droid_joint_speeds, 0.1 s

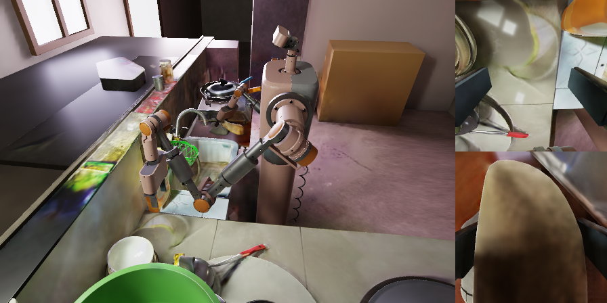R joints 95 -81 -69 -117 2 96 17, 377 -520 153, 42 -24 -88, -58 -82 -5, 77. L joints -129 -87 101 -112 -16 149 -19, 451 417 343, 1 0 -100, -2 -100 0, 78. Camera 92 1125 1059, 12 -82 -56, -99 -14 0

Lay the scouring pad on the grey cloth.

[0.02, 0.01, 0.01, -0.02, 0.02, 0.02, 0.00, 0.00, 0.00, 0.00, 0.00, 0.00, 0.00, 0.00, 0.00, 0.00]
